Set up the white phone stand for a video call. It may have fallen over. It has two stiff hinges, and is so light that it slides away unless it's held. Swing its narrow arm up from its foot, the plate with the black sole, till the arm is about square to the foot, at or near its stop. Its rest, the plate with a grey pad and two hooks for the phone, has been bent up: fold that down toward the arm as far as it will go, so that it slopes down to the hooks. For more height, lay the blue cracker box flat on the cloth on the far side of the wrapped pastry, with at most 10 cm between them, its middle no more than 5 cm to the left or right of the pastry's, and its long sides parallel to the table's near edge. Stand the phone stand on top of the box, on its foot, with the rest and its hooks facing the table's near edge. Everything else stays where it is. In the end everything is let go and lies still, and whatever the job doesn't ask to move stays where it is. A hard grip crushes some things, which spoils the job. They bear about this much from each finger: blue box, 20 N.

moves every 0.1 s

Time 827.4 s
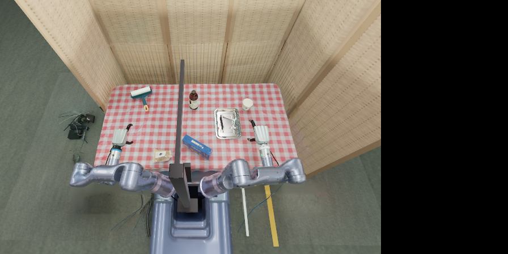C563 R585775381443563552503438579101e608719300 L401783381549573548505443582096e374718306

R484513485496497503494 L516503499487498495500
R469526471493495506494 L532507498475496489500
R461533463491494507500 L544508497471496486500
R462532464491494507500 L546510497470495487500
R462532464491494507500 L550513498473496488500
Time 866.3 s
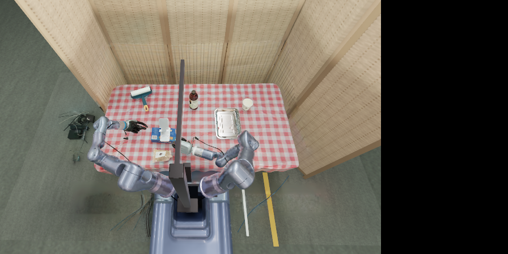C563 R479807377488585552401486500083e570738345 L419796399599510497494578563053e384729327

R514490495 L501498501
R515490495
R513491497
R511493498
R509494499
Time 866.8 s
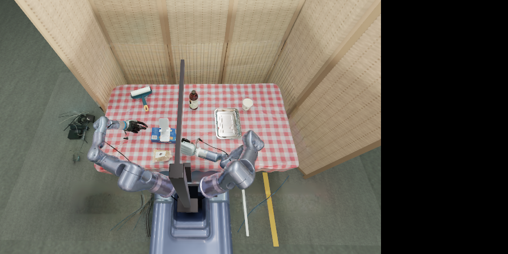C563 R485804374488585552401486500083e576735344 L419796399599510497494578563053e383729327

R507494499
R507494500
R507494500
R507494500
R505495500
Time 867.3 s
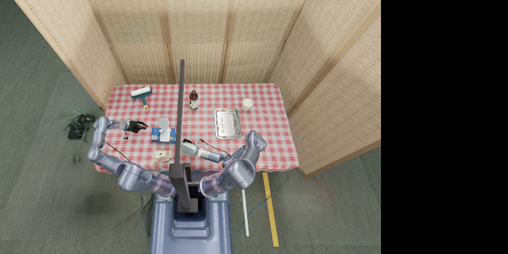C563 R487803372488585552401486500083e578734343 L419796399599510497494577563053e383728327

R503496502
R501497503
R501497503
R501497503
R501497503
R501498502
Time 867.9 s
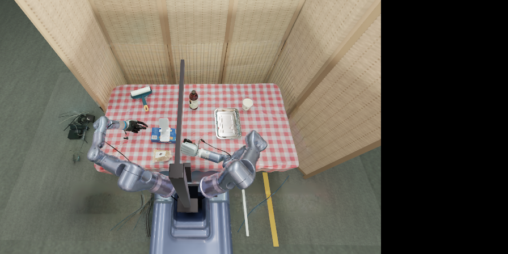C563 R488802372488584552401485500083e578733343 L419796399599510497494577563053e383728327

R501498502
hold
hold
hold
hold
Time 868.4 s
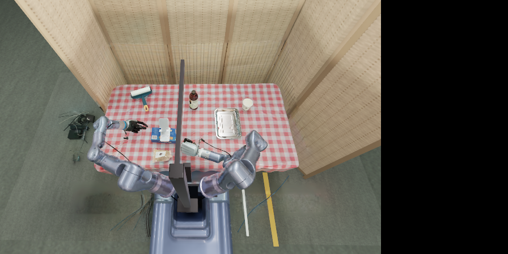C563 R488802373488584553401485501083e578733343 L419796399599510497494577563053e383728327

hold
hold
hold
hold
hold
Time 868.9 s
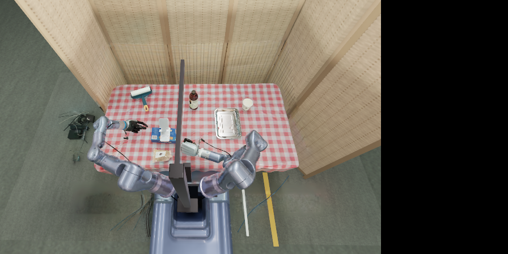C563 R488802373488584553401485501083e578733343 L419796399599510497494577563053e383728327

hold
hold
hold
hold
hold
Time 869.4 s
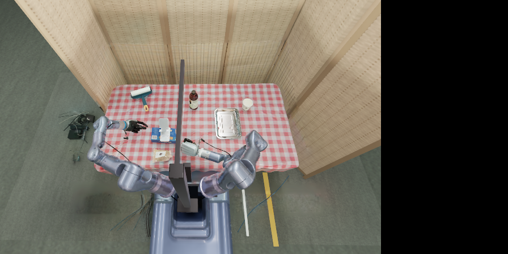C563 R488802373488584553401485501083e578733343 L419796399599510497494577563053e383728327

done
